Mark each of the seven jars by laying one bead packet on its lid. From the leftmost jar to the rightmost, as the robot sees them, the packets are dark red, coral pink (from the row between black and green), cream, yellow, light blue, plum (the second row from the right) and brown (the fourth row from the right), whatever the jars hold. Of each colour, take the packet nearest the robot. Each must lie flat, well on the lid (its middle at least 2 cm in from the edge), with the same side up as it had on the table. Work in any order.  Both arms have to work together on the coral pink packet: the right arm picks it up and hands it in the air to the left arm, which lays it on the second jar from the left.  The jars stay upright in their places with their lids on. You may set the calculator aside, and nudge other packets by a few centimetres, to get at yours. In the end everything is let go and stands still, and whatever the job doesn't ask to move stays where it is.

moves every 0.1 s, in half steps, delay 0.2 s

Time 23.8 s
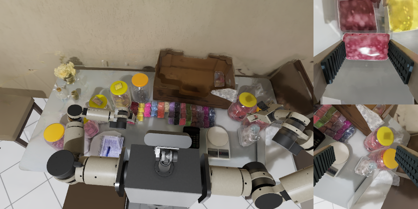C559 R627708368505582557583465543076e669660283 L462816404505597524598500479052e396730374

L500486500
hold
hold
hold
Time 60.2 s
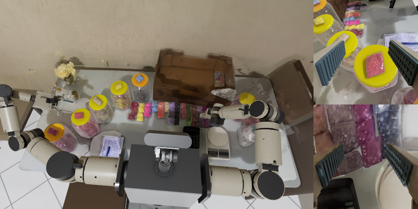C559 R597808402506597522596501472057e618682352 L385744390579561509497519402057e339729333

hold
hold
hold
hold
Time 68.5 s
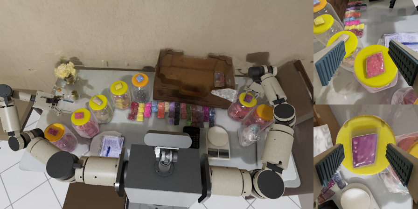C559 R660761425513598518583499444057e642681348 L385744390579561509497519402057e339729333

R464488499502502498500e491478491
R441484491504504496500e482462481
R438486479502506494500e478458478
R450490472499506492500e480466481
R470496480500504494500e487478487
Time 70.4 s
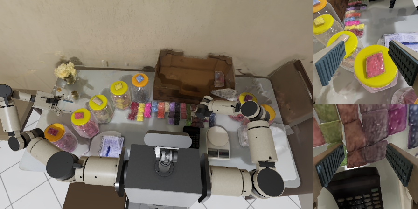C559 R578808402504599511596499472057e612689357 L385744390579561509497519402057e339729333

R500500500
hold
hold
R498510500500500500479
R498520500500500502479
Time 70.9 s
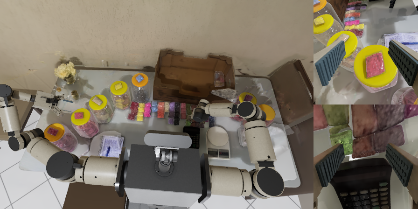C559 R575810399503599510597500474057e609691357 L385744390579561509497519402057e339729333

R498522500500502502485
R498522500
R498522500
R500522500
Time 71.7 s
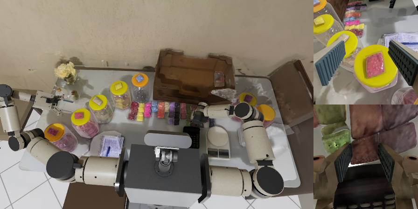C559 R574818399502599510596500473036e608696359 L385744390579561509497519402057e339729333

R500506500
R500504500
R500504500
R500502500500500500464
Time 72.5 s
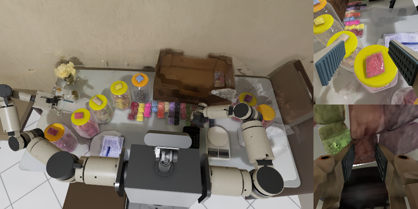C559 R574819399502599510596501473027e608697359 L385744390579561509497519402057e339729333

R500500500498500500474
R498490498
R502480498
R500476502
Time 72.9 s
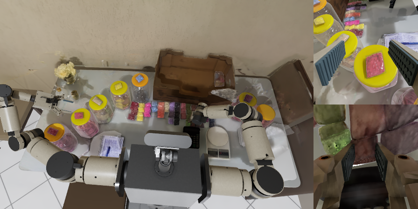C559 R574818398502600510596501473027e608697359 L385744390579561509497519402057e339729333

R500476502
R500476500
R500474500
R500484502
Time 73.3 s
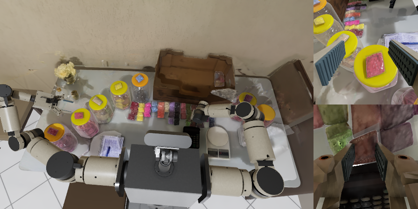C559 R574813399502600510596501473027e609694358 L385744390579561509497519402057e339729333

hold
hold
hold
R521486514502506498490e506494498
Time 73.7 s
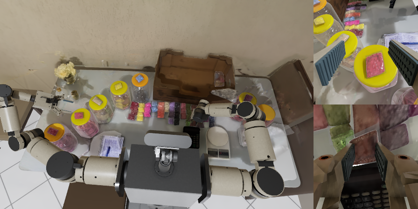C559 R574811399502599510596501473027e610691357 L385744390579561509497519402057e339729333

R580448552506526494490e536476493
R647400583509548493490e569456483
R689362583512562497490e594440469
R709340560510570503490e607436453
R701338524507570511490e606440442
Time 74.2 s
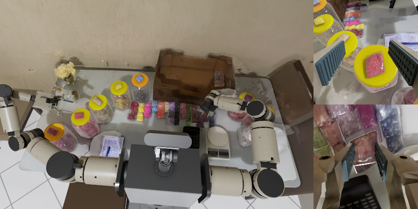C559 R604791413511599513582499443027e623683353 L385744390579561509497519402057e339729333

R670356495507560517490e595450436
R625390480505546518490e576464442
R571434482503526512490e543482464
R522476494502508506490e515492485
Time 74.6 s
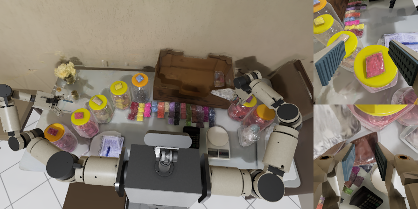C559 R641760414506599513547509412027e642673342 L385744390579561509497519402057e339729333

R504496500
hold
hold
hold
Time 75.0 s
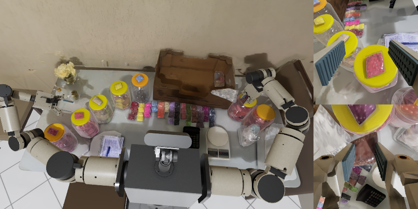C559 R644757413504599514544511411027e647672339 L385744390579561509497519402057e339729333

R579504484496512496490e530516498
R728516434483534493490e583548485
R743524403479540494490e589554481
R608516445490520497490e541524487
R515504491
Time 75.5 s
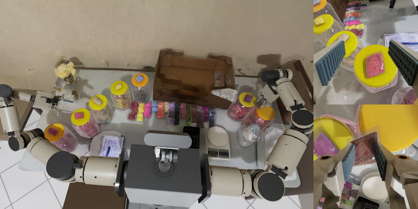C559 R675759404510599505529502404027e655677337 L385744390579561509497519402057e339729333

hold
hold
hold
R500510500
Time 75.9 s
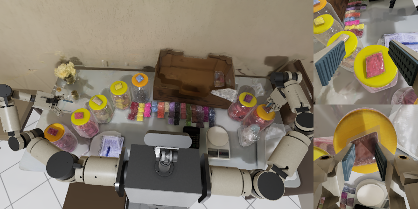C559 R683761399511599502525499403027e660680336 L385744390579561509497519402057e339729333

R500518500500502502490
R500520498
R500518500
R500512500
R500508500
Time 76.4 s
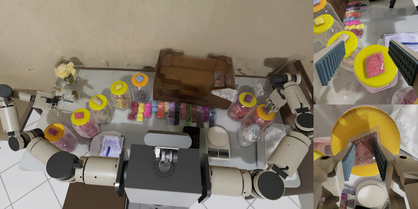C559 R683764400510599502524500403027e661680336 L385744390579561509497519402057e339729333

R500508500e492494501
R500504498500500500522e492492501
R502498498500500500522
R500500500500500500519
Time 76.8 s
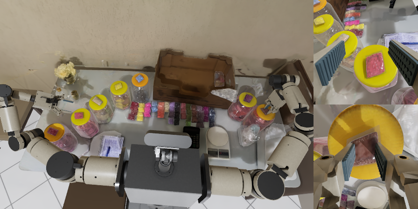C559 R683766399510600502524500403028e660681336 L385744390579561509497519402057e339729333

R500500500500500500505
hold
hold
hold
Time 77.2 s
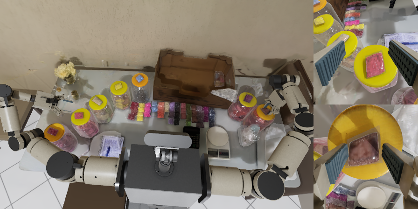C559 R683766399510600502523500403047e660680336 L385744390579561509497519402057e339729333

R500490500500500500511
R500480500500500500511
R498478502500500500507
R500478502
R500478500
R500478500
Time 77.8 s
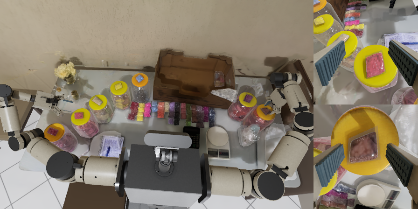C559 R683761399509600502523500403057e659679337 L385744390579561509497519402057e339729333

R500486502
hold
hold
hold
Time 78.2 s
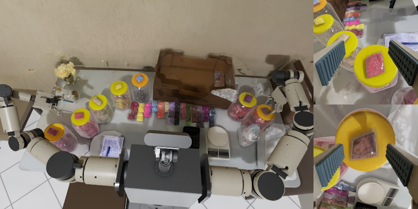C559 R683758399509600502523500403057e658677336 L385744390579561509497519402057e339729333

R498468498504504502500e503484484
R493410491512514505500e505460463
R493402489514516505500e503458460
R498454494506508502500e501482482
R498492500
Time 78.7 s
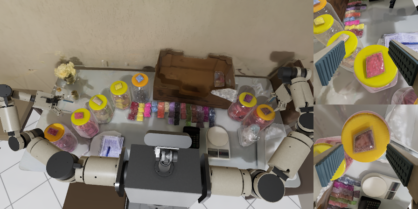C559 R682747398508599507517505402057e658674333 L385744390579561509497519402057e339729333

hold
hold
hold
hold
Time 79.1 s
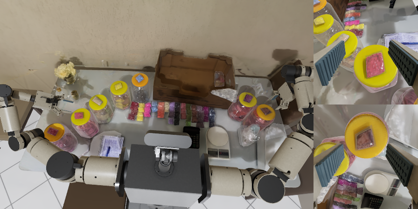C559 R681743398507599508515507401057e658672331 L385744390579561509497519402057e339729333

hold
hold
hold
hold
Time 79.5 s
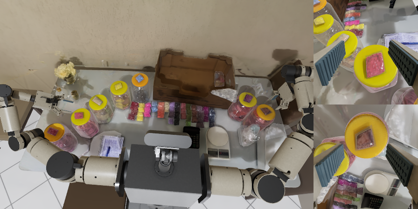C559 R681743398507599508515507401057e658672331 L385744390579561509497519402057e339729333

hold
hold
hold
hold
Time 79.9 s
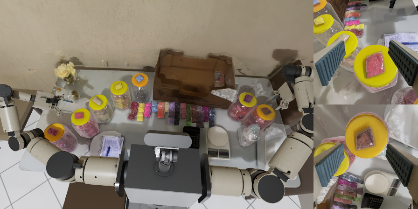C559 R681743398507599508515507401057e658672331 L385744390579561509497519402057e339729333

hold
hold
hold
hold
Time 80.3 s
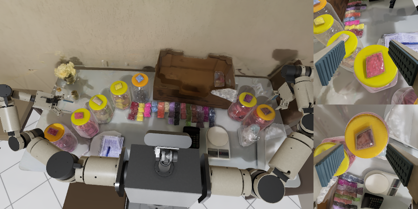C559 R681743398507599508515507401057e658672331 L385744390579561509497519402057e339729333

done
